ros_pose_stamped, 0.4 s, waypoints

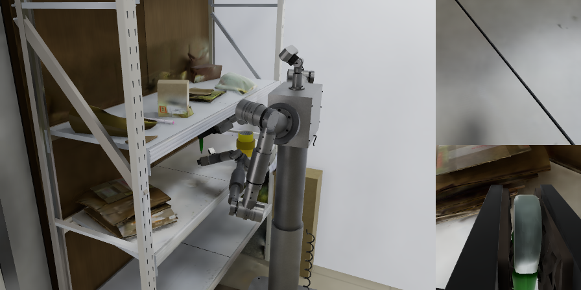R 445 -59 243, 54 79 -28, 77 -60 -20, 7. L 398 -21 127, 74 -53 -42, -58 -82 1, 78. Camera -350 1654 881, 35 -87 -34, -93 -38 0
right_pose: {position: {x: 0.4454, y: -0.0589, z: 0.2429}, orientation: {x: -0.743, y: -0.297, z: -0.499, w: 0.332}}
right_gripper: {position: 0.0074}
left_pose: {position: {x: 0.3977, y: -0.0208, z: 0.1268}, orientation: {x: 0.804, y: -0.253, z: 0.512, w: 0.167}}
left_gripper: {position: 0.0780}

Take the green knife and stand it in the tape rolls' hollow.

right_pose: {position: {x: 0.4480, y: -0.0637, z: 0.2545}, orientation: {x: -0.733, y: -0.303, z: -0.528, w: 0.305}}
right_gripper: {position: 0.0040}
left_pose: {position: {x: 0.3976, y: -0.0208, z: 0.1266}, orientation: {x: 0.804, y: -0.253, z: 0.512, w: 0.167}}
